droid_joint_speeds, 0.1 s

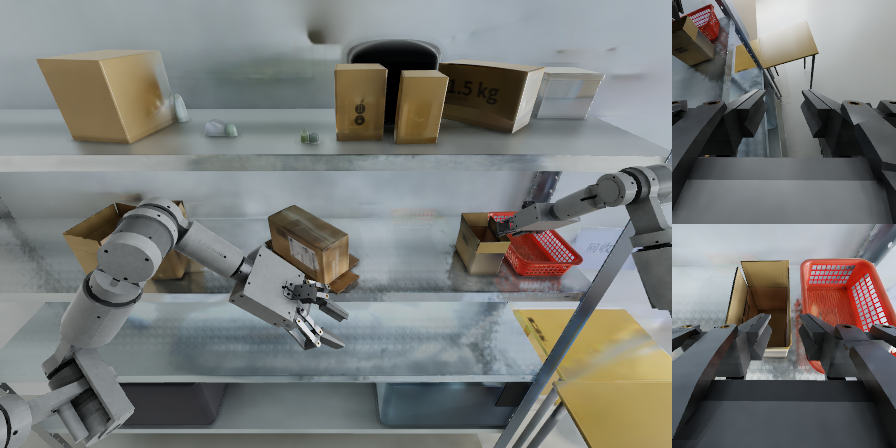R joints 139 -55 -85 -83 28 91 10, 819 -470 146, 68 0 -73, 1 -100 0, 32. L joints 37 91 -60 -109 -52 96 19, 476 -1 174, 5 -70 -72, -97 14 -21, 40. Torso joints 323. Base. Camera 100 1 652, 83 0 -55, 0 -100 0

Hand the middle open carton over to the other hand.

[0.00, 0.00, 0.00, 0.00, 0.00, 0.00, 0.00, 0.55, 0.00, -0.08, -0.22, 0.17, 0.45, 0.10, -0.44, 0.45, 0.000, 0.000, 0.000, 0.00]
